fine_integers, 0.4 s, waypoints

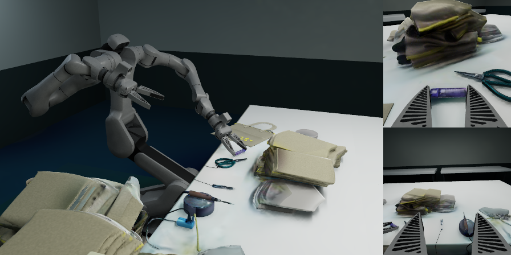R 352 -334 385, 93 0 -38, -1 -100 -3, 119. L 625 104 22, 73 -38 -56, -46 -89 0, 84. Camera 997 -1668 808, -32 88 -34, 94 34 0
35245,-33437,38468,-25896,341,-17425,11909,62514,10413,2206,25256,-6183,13360,8368

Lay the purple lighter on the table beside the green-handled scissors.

35245,-33437,38468,-25896,341,-17425,11909,62603,10640,1987,25251,-6147,13407,7847
